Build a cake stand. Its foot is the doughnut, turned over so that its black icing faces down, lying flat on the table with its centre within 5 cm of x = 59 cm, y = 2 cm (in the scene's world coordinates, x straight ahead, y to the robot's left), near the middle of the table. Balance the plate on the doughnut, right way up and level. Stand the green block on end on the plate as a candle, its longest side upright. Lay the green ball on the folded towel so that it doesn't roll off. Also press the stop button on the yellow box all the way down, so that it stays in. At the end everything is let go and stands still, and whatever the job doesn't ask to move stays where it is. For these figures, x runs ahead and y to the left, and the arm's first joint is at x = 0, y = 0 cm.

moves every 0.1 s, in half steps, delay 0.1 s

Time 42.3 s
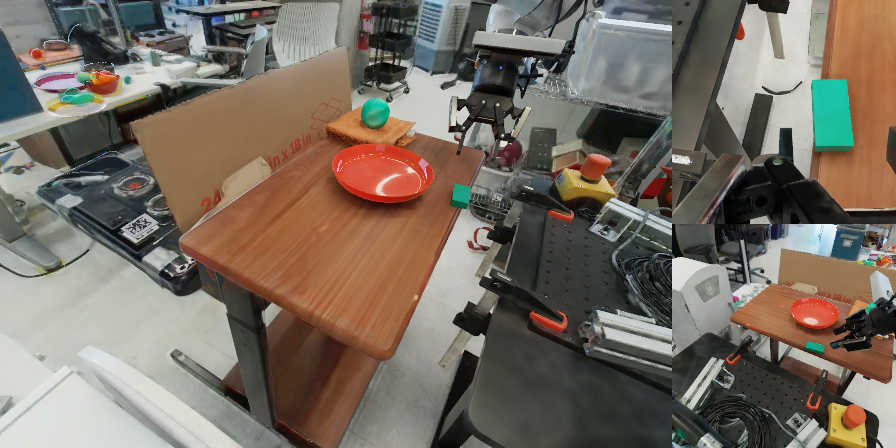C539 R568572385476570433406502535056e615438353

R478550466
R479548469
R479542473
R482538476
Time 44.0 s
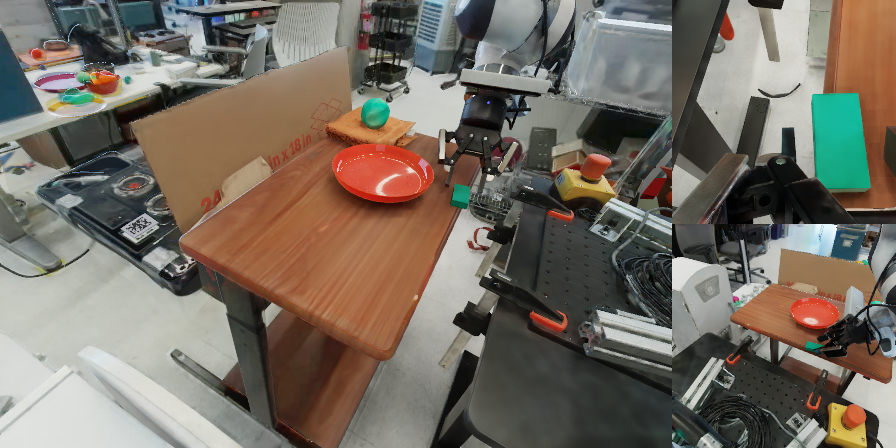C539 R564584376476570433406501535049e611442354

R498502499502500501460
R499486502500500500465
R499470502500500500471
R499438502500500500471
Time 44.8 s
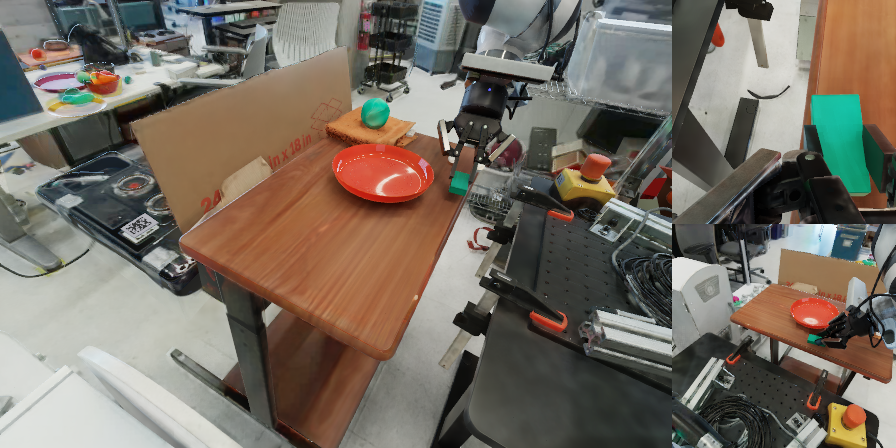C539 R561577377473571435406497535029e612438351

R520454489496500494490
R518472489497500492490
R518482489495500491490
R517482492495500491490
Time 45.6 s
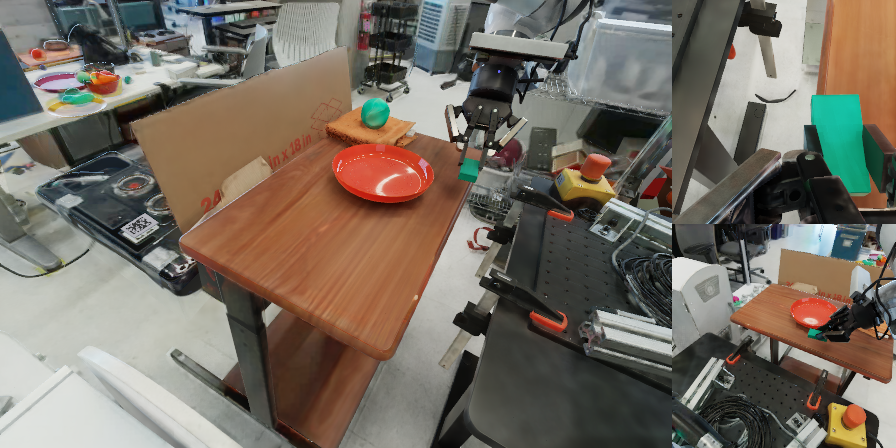C539 R563571376475571434406500535029e615434348

R501496498
hold
R501504498
R500504500
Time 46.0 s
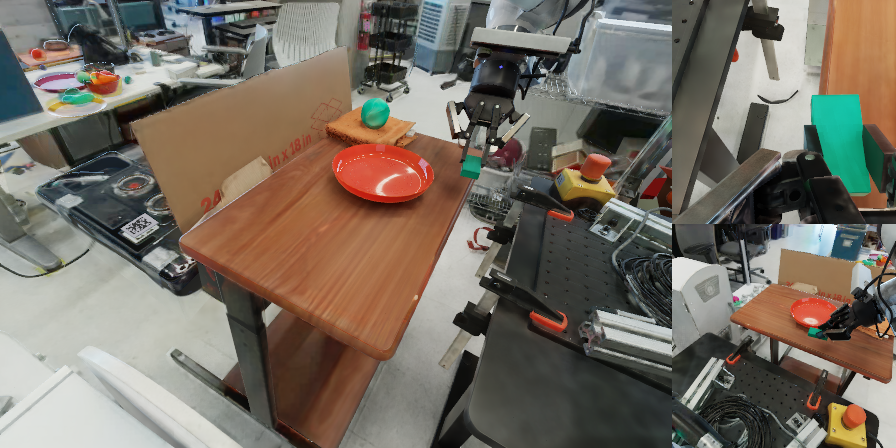C539 R563569376476571434406501535029e616433347

hold
R499504502
R499502502
R499502502
R499502502
R499502502
R494500504504494511490
R487496505509488519490
R473486507519472540490
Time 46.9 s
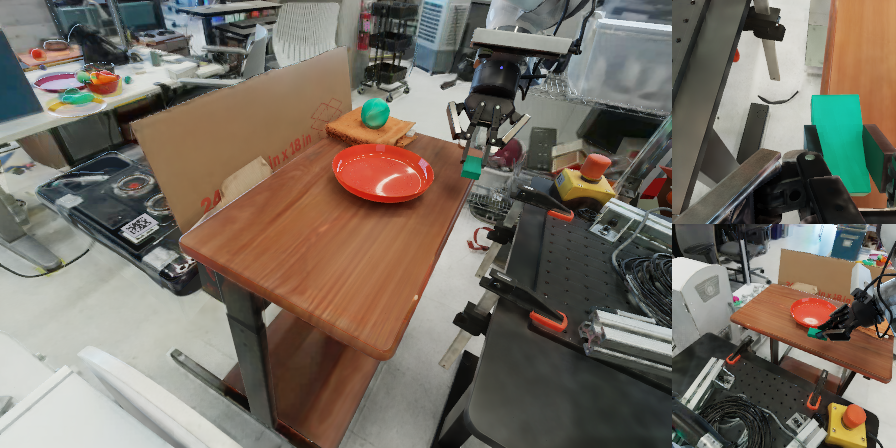C539 R563569376476571434406499534029e616433347

R458476510529458557490
R441464508541444578490
R435454508551434591490
R433450507557428596490
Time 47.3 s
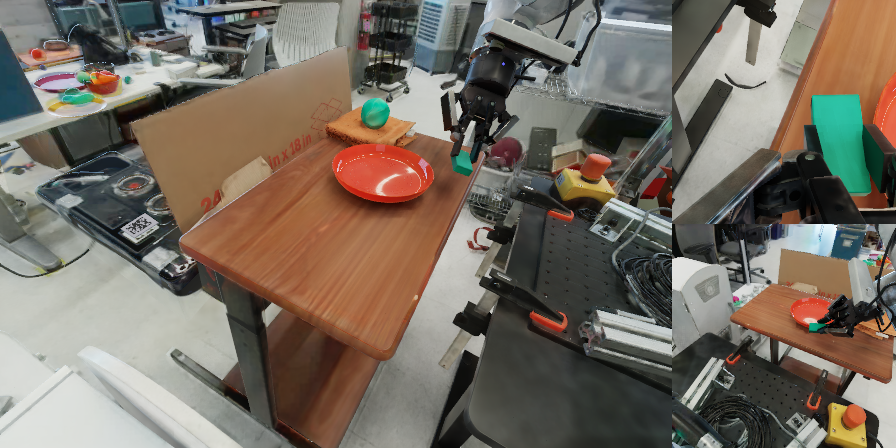C539 R558567377471572437405469508029e617431346

R437448509563424597490
R437458509570422593490
R439468509572422592490
R437484509577420588490
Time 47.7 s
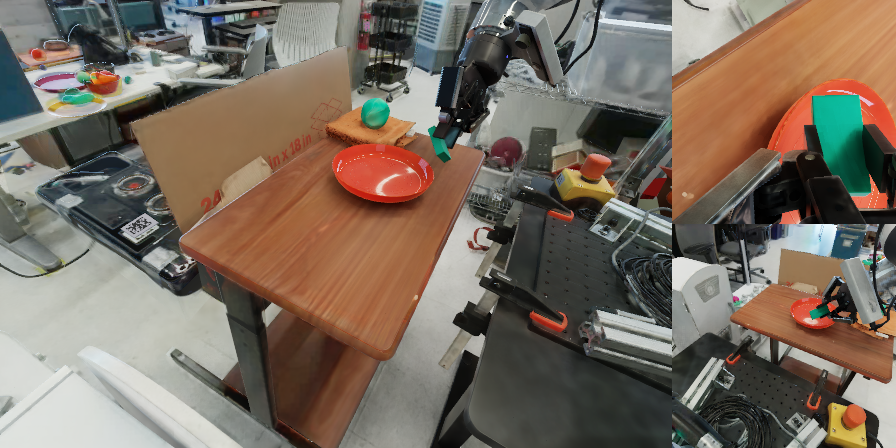C539 R547561378459574446436435459029e620428343

R439498509580420585490
R438510511584420580490
R441516513583424573490
R457514513565444556490
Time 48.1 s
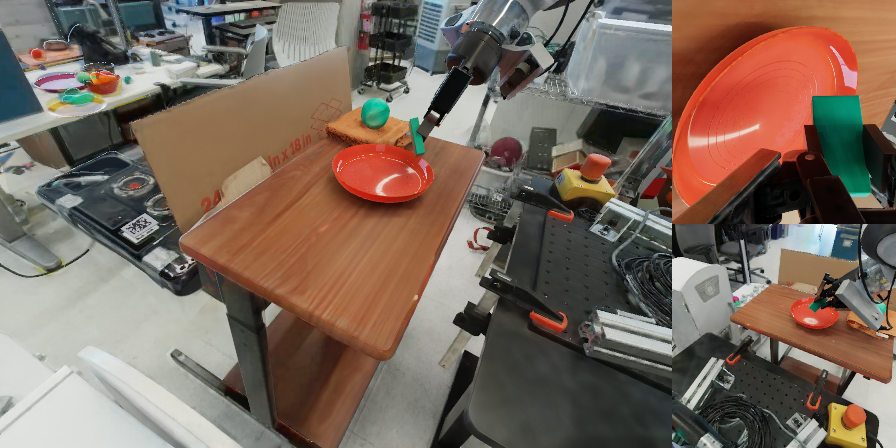C539 R537560379449573455490443418029e621427341

R456520515563448551490
R454528519567446550490
R457534518563450544490
R460538515555458538490
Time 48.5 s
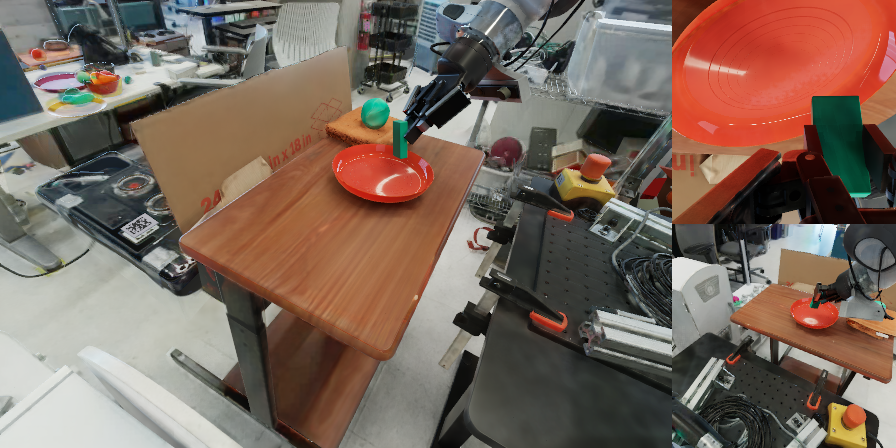C539 R531562380441572463529476407029e620428342

R471534515537474526490
R476528518523486517490
R482518520513494510490
R482510520509498509490
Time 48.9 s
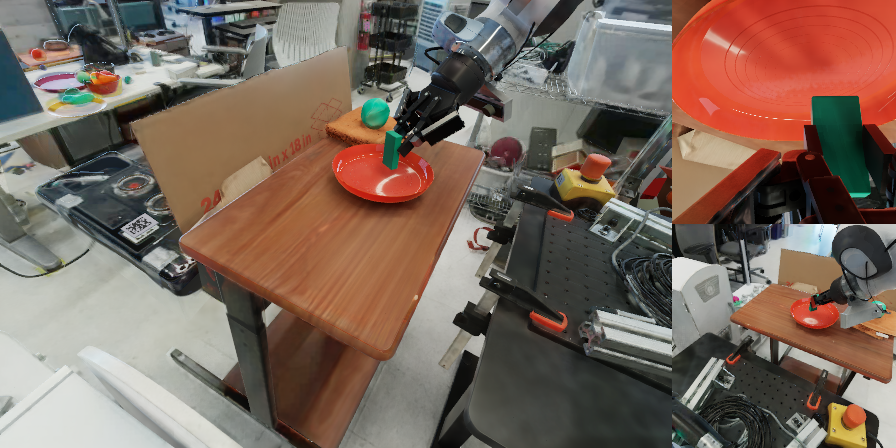C539 R529566379439572466544496410029e618430344

R483504519506500507490
R483504519506502507490
R484504517504502506490
R484504517504504506490
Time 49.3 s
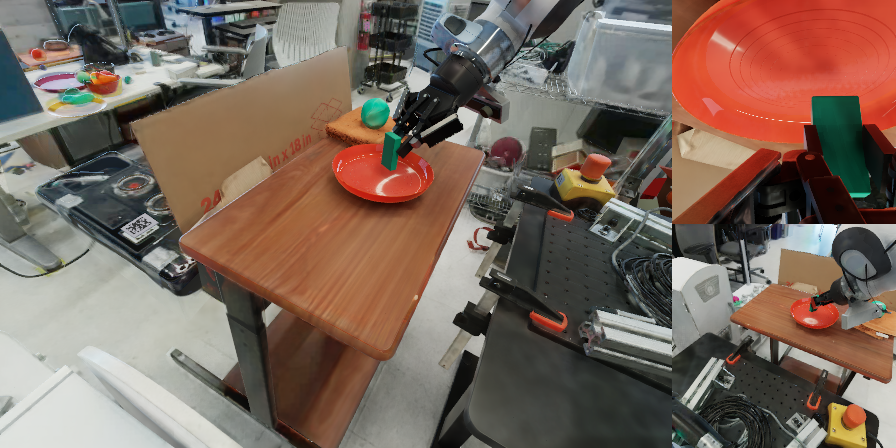C539 R528567379439572467546498411029e618430345

R487504514
R491504509
R496502505
hold
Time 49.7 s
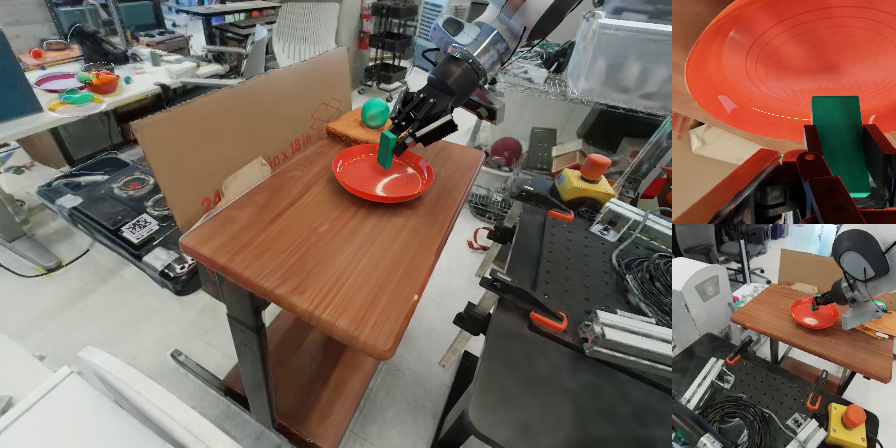C539 R527567381437571469544500410029e618431346

hold
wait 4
R503504499
R504508500502500496490
R506516501502500495490
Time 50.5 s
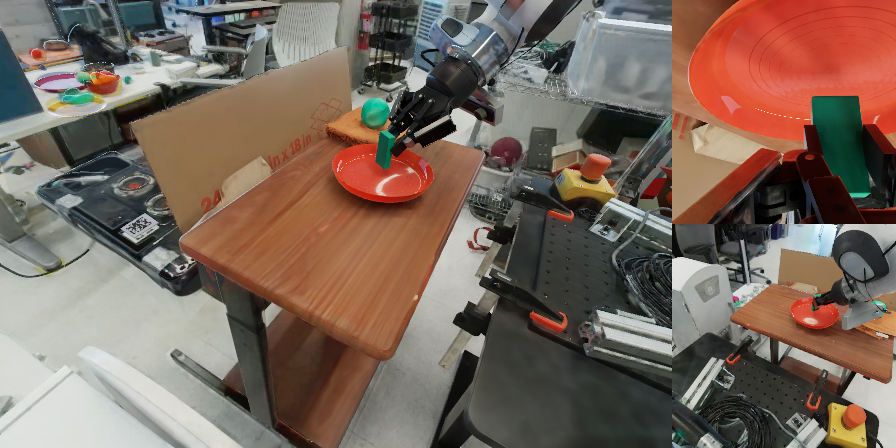C539 R526568382436571469544501410029e618432347

R507526499503498493490
R504530495503498493490
R503530493502498495490
R501526494
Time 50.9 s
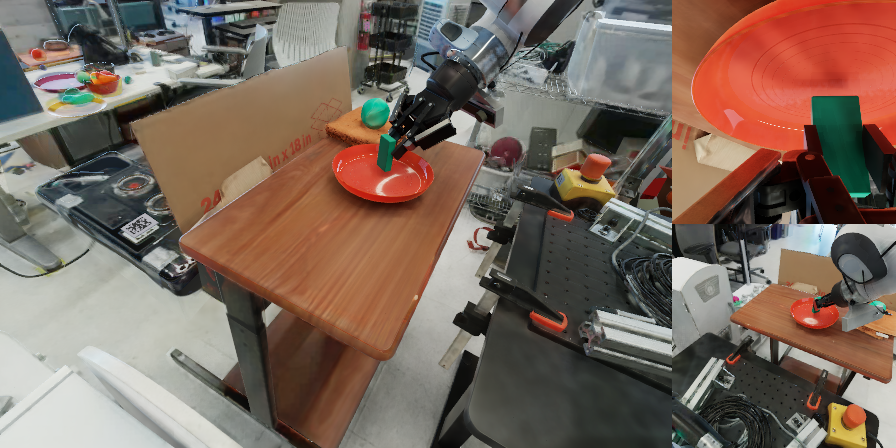C539 R527570382437572471544501410029e617432347

R499520497
R498512499
R497508501
R496506500
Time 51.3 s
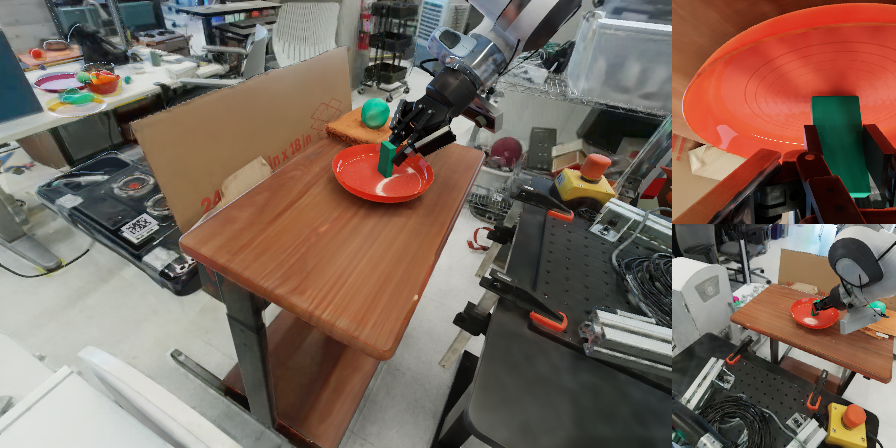C539 R528572381438573470544501410029e616433348

R496504500
R496504500
R498504499
R498504499
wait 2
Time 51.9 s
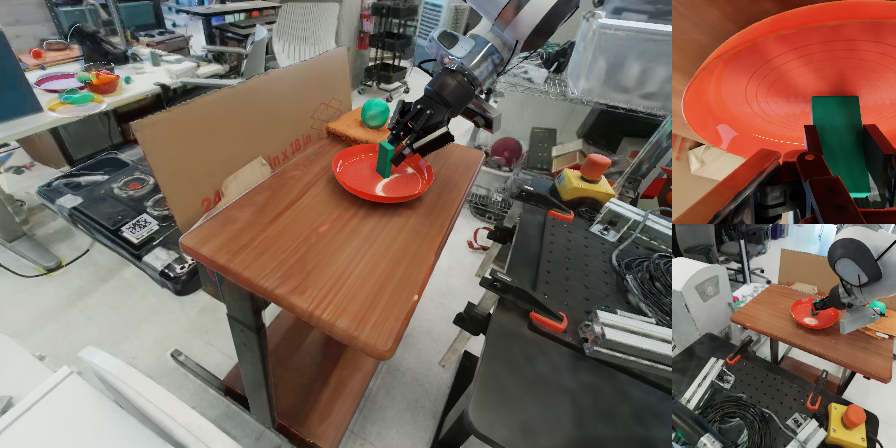C539 R527572381439573470544501410029e616433348

R504504502
R504504502
R504504502
R504504502
R504504502501500498529
R504504502501500498529
R504502502500500500529
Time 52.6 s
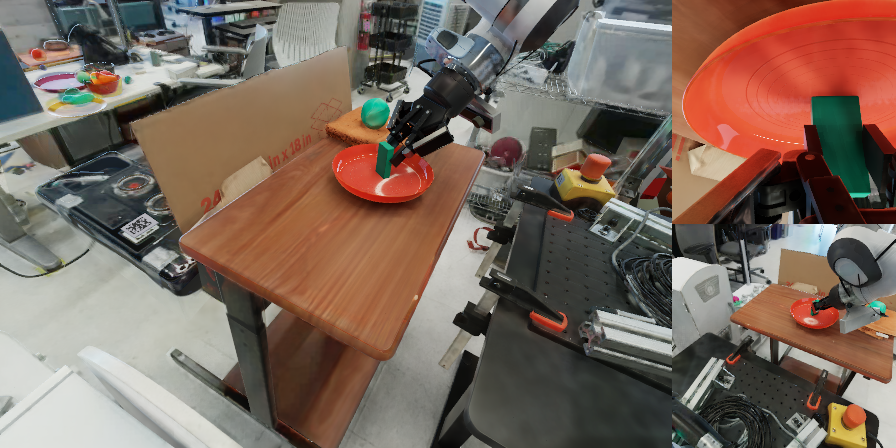C539 R527573381439573471544501410032e616434348

R501500498500500500523
R500486500500498500514
R502476501500500500505
R511458505
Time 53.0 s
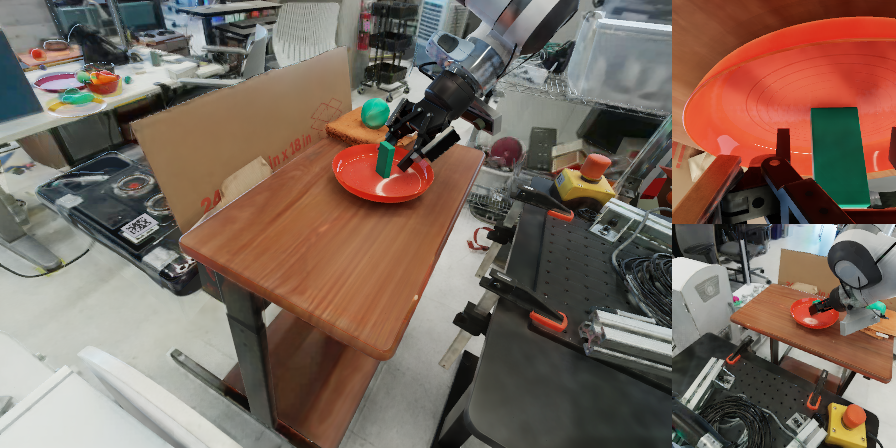C539 R528574382439574471544501410058e615434348

R522440505499500497500
R548424506497504488460
R572412500492508479460
R608416490489514466460
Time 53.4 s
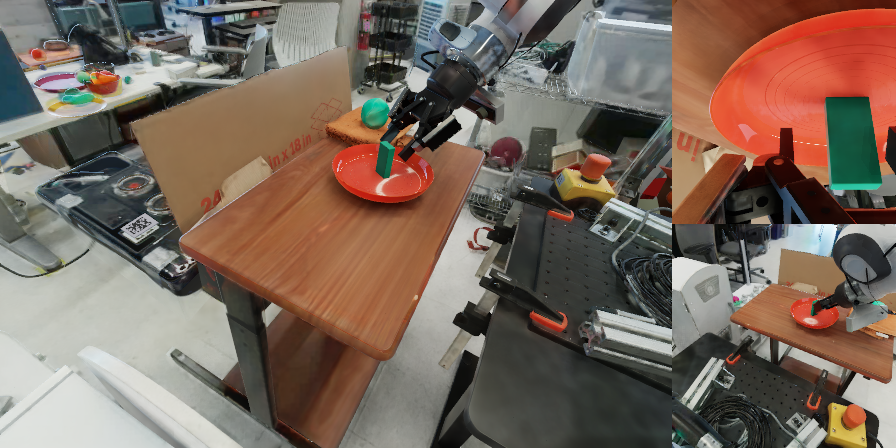C539 R530569386441576473543501410051e617431346

R636424481487520457460
R663438471488528444463
R679448465489534438472
R687454462491540432481
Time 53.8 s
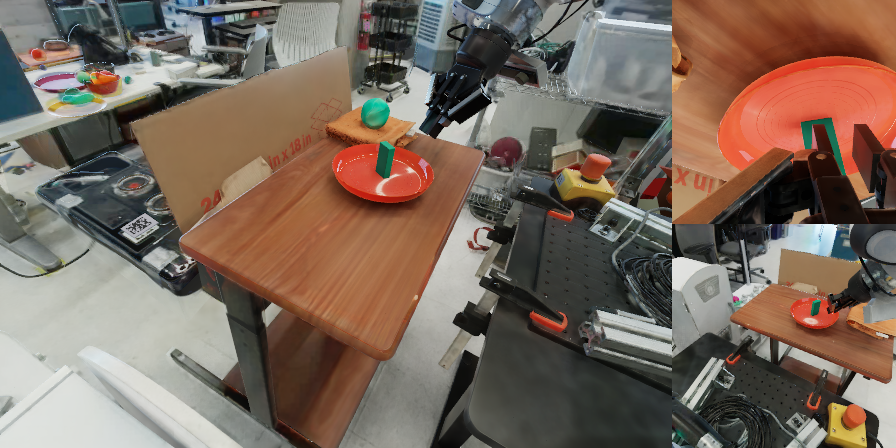C539 R547562389456586475533489406014e624423337

R690458464496542432490
R689460465500546432500
R689460467504546434500
R688462469509548436500
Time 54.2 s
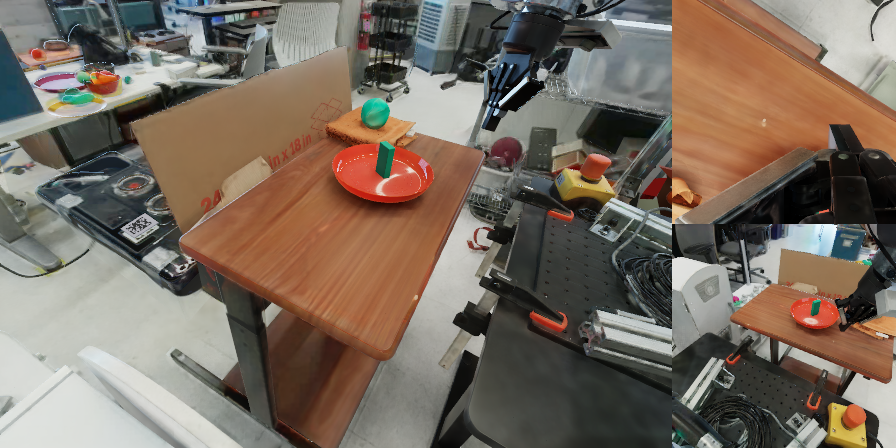C539 R574558388485597480508481402000e633417327

R685462470514548436500
R671464472517544444500
R657466475519540449500
R624470479517532462500
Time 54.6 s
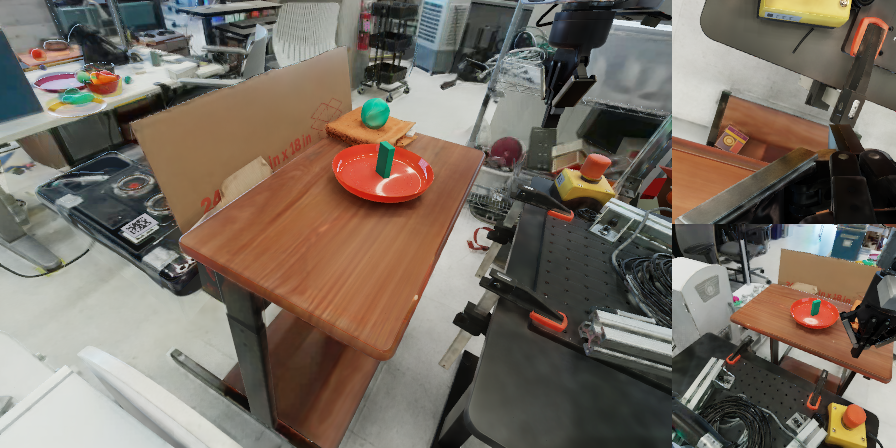C539 R599555387512598487482489402000e641413320

R597474480513526471500
R563480483511518481500
R542482484506512487500
R530486487504506491500
